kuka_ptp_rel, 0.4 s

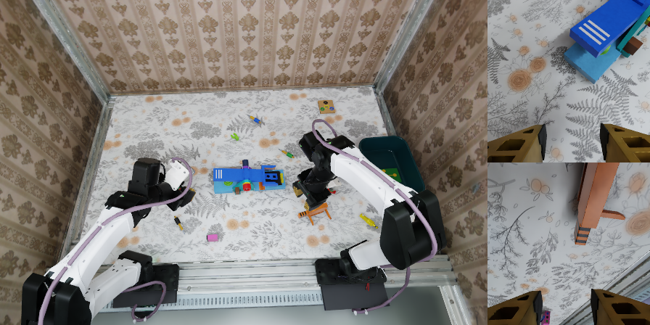R joints 20 83 60 -69 -16 84, 193 -177 113, -14 23 -96, -89 -46 2, 36. L joints -20 56 33 -26 17 21, 245 179 124, 49 -46 -74, -69 -73 -1, 39. Camera -138 -9 939, 49 1 -87, -3 -100 -2

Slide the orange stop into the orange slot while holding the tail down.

R: PTP_REL {A1 1.01, A2 -2.26, A3 -3.72, A4 2.26, A5 1.45, A6 4.84}
R: GRIP(36.5)
L: PTP_REL {A1 2.47, A2 1.03, A3 0.86, A4 -1.29, A5 3.01, A6 2.06}
L: GRIP(38.7)
